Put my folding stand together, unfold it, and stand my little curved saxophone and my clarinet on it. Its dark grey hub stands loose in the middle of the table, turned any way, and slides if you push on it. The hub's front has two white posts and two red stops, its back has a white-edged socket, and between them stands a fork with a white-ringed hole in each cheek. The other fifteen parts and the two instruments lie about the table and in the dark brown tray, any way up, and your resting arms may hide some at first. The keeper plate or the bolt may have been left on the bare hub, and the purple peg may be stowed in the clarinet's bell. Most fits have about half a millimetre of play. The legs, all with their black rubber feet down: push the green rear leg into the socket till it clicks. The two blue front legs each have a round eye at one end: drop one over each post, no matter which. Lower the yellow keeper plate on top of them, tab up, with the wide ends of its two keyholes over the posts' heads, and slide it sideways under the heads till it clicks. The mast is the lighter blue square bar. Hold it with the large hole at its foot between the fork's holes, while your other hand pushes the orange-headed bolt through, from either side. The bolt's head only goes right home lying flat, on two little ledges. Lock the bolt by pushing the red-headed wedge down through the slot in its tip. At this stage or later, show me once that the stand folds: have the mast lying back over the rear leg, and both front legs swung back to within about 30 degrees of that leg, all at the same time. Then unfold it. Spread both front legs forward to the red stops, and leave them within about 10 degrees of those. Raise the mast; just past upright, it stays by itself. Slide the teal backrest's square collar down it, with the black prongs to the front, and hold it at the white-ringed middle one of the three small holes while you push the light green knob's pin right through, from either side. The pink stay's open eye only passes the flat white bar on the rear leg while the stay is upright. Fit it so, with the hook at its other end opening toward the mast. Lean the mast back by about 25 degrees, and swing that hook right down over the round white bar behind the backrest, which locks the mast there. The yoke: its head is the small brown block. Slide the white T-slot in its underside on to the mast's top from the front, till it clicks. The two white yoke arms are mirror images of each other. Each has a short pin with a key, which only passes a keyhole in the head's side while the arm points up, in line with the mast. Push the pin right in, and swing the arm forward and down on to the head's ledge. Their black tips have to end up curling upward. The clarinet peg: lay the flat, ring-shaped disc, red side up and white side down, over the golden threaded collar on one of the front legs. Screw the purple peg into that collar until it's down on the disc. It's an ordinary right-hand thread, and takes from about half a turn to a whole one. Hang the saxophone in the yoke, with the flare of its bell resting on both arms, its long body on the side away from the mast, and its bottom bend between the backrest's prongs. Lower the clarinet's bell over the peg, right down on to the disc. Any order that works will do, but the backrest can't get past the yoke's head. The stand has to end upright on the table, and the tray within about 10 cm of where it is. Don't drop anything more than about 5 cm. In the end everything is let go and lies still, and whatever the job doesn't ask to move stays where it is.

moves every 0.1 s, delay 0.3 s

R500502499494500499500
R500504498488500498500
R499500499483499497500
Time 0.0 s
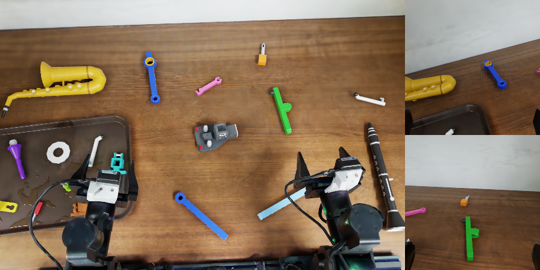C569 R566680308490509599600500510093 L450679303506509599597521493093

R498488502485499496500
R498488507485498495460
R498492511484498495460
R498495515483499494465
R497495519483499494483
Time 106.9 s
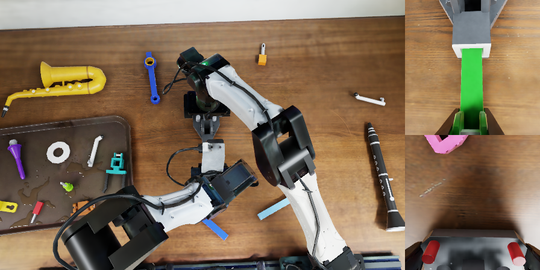C569 R502723349500600505600499505077 L505719312494577563600503505018

L499500504
L500499503
L500499502
hold
hold
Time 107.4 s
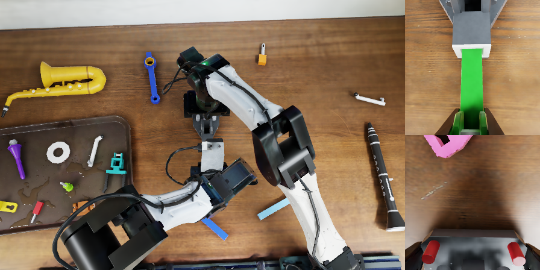C569 R502723349500600506600500505077 L505719312495577563600502505018

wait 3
R500501498 L499500502
R500501496499499499490 L499499503501500500490
R501501495 L499499505
R500502494498499499490 L499498506
R500502493497499499490 L499498508502499500490
R500502491497499499490 L499497509
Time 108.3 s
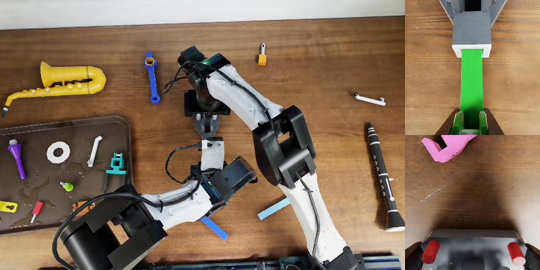C569 R503722350500600507600499505077 L505719313495578563600502505018

R500503490496499499490 L498497510503499500490
R500504487495499499490 L498497510503499501490
R499504486495498499490 L498497511503499501490
R498505485495498499490 L497497511503498501490
R498505485494498499490 L497497511504498501490
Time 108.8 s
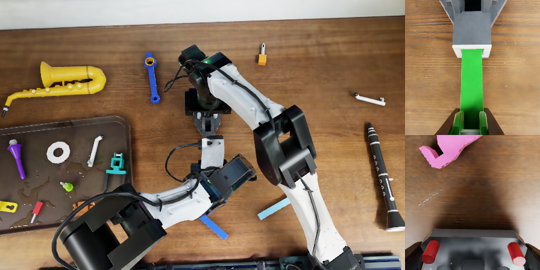C569 R503722351501600507600499504077 L505719314497578563600500505018

R497505484494498499490 L497497511504497501490
R496505484494498499490 L496497511504497501490
R496506483494498500490 L495498510503497501490
R495506483494498500490 L495498510503497502490
R495507483494498500490 L495498509503497502490
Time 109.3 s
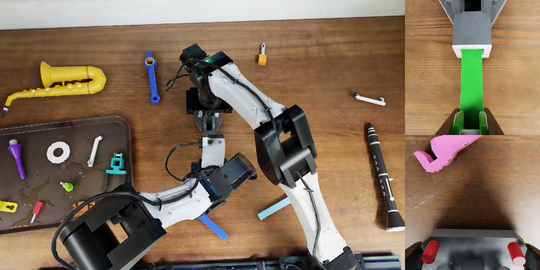C569 R504722351501600508600498504077 L506718314498578563600500504018

R495507483494498500490 L495498509503497502490
R495507483494498500490 L495498510503497502490
R495507483494498500490 L495498510503497502490
R495507483494498500490 L495498509503497502490
R495507483494498500490 L495498509503497502490
R495507482494498500490 L495498509503497502490
R495507483494498500490 L495498510503497502490
R495507482494498500490 L495498510503497502490
R495507482494498500490 L495498509503497502490
R495507482493498500490 L495499509504497502490
R495507482493498500490 L495499509505497502490
R495507483494498500490 L495499509506497502490
R495507482494498500490 L494500509506497502490
R494507482493498501490 L493500508507497503490
R493507481493498501490 L492501508507497503490
R492507480493498501490 L491501507507497504490
R491507480493498502490 L490501507508496504490
R489507483494499502490 L489502504507496504490
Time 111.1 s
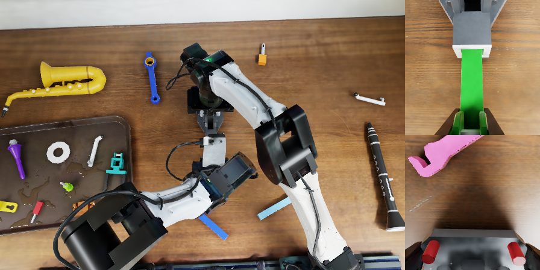C569 R505721352503600509600497504077 L507719315499577564600498503018

R490507483494499502490 L488502504507496505490
R490507483494499502490 L488502503506496505490
R490507482494499502490 L489501503506496505490
R490507482494499502490 L489502503506496505490
R490507482494499502490 L489501503506496505490
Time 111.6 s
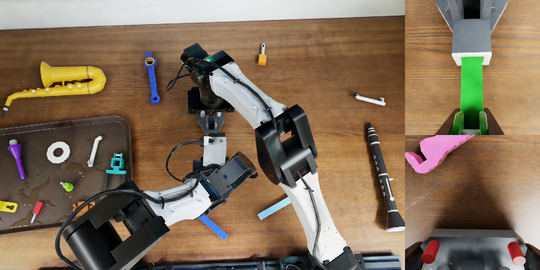C569 R506721351504600508600496504077 L508719316500575566600497503018

R490507482494499502490 L489501503506496505490
R490507482493499502490 L489501503506496504490
R490507482493499502490 L489501503506496504490
R490507482494499502490 L489501503506496505490
R490507482494499502490 L489501503505496505490
R490507482493499502490 L489501503505496505490
R490507482493499502490 L489501503505496505490
R490507482493499502490 L489501503505496504490
R490507482494499502490 L489501503505496504490
R490506484495499503490 L489501500503496505490
R490506486495499503490 L489502497501497505490
R490506488496499503490 L489502495499497505490
R492505491497499502490 L491501494498497504490
R494505492497500502490 L494501493497498502490
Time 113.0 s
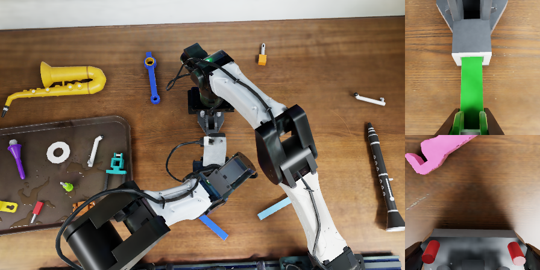C569 R505721352503600509600496505077 L507719316500575566600498503018

R496504494 L495502493497498501490
R497504495 L496502492498498500490
R498504496 L497503490
R498504496 L498503490
R499504496 L498503489
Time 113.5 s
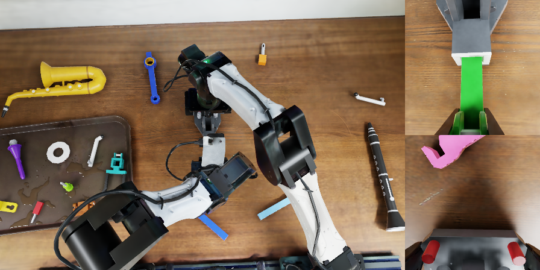C569 R503721351501600508600499505077 L505718315496576564600502504018

R499504497 L498503489
R499504497 L498503489
R499504498 L498504490
R499504498 L498504490
R499504498 L498504490
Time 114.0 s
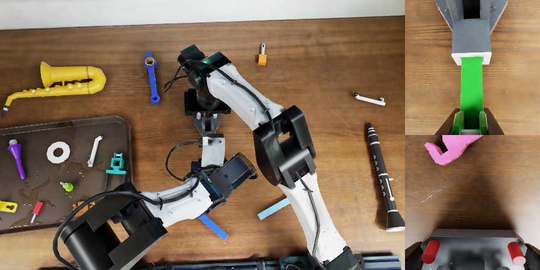C569 R503721350501600507600499506077 L505718315496577564600502504018

R500504498 L498504490
R500503499 L497504491
R500503500 L497504493
R501502501 L497504494
R503502502 L498503496
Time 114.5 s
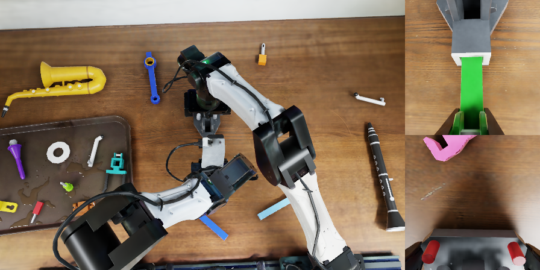C569 R503722349500600506600499506077 L505718314495577564600501506018

R504500503 L499502497
R504499504 L499502498
R504499504 L499501498
R504499504 L499502498
R503499503 L500502499
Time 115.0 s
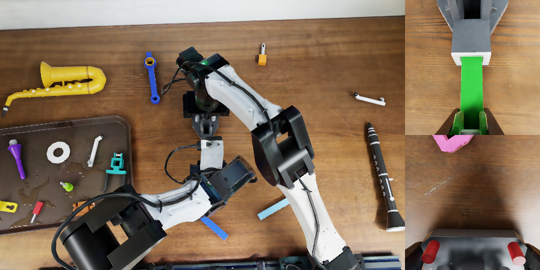C569 R502723348500600504600500506077 L504719313495577564600501506018

R503499503
R503499503
R502499503
R502499502
R501499502
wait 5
R501500501501500499517 L500501499499501501516
R501499501501500500517 L500501499499500501516
R500500500501500500512 L500501499499500500512
R499500498
R499500498
R498499499
R498498499
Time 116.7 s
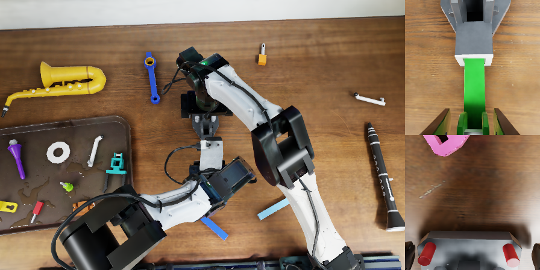C569 R503723349502600506600498506092 L504719313494577564600502507033

R498498499
R498498499
R498498499
R498498499
R499498500
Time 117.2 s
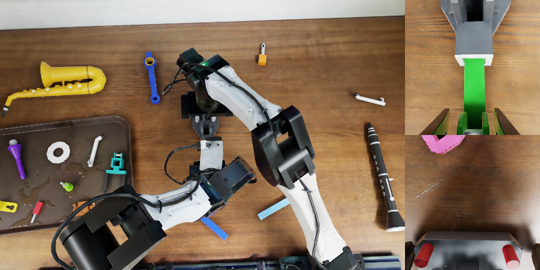C569 R503723349502600506600498506092 L504719313494577564600502507034

R499498500
R499498500
R499498500
R500498500
R500498500
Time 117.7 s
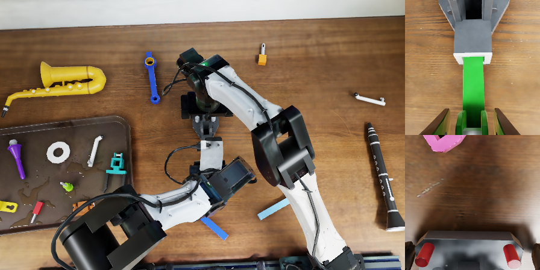C569 R503723348501600505600499506092 L504719313495577563600502506034

hold
hold
hold
hold
hold
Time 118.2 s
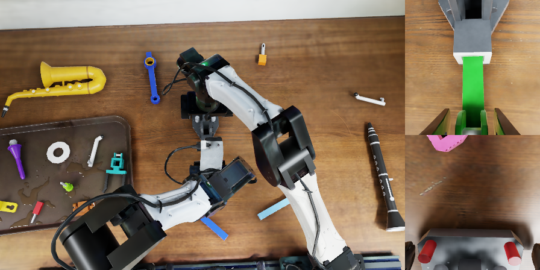C569 R502723348501600505600499506092 L504719313495577563600502506034

R499488499
R497477498
R497464499
R494455504504500502500
R502454502508498504500
R511459498511496504500
R523467488510495502500
R531475483509494500500
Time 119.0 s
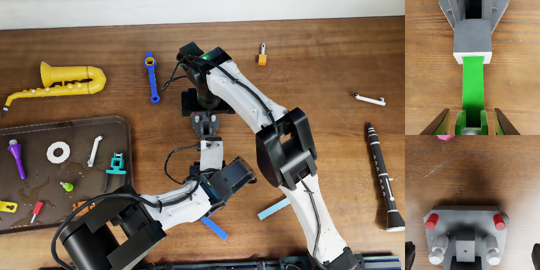C569 R504714347502600504600498506092 L504719313495577563600502506034

R528488487506495497500
R533492489506495496500 L501493495
R536493489506495497500 L501487489
R539492486506495497500 L503482486
R539488486507495497500 L505475488502500497500
